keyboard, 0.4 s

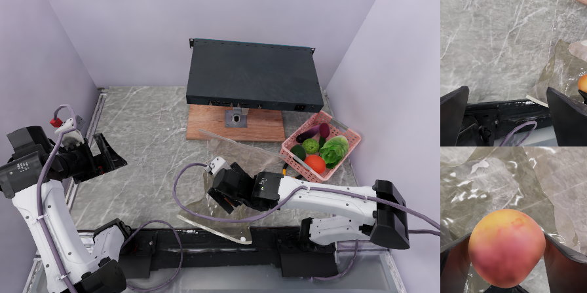R 55 735 266, -32 82 48, 66 -17 73, 76. L -301 595 291, 26 72 64, 89 -43 12, 88. Camera 855, 2 86 52, 100 -2 0

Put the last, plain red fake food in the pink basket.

R> d17 r25 s11 k1 e2 l2 x40
